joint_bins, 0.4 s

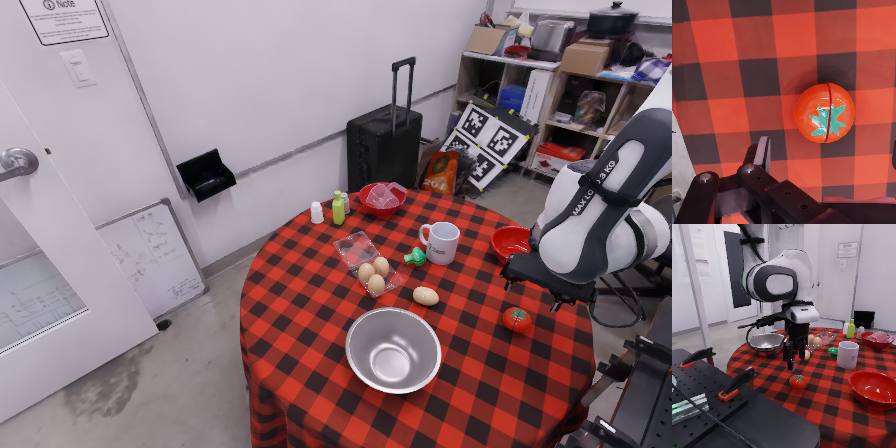R joints -14 27 -3 -149 10 177 54, 388 -130 100, 0 -1 -100, 99 17 0, 87. Camera 302 502 741, 59 -51 -63, -68 -73 -5

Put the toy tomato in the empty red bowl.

128 130 128 128 128 130 128 253
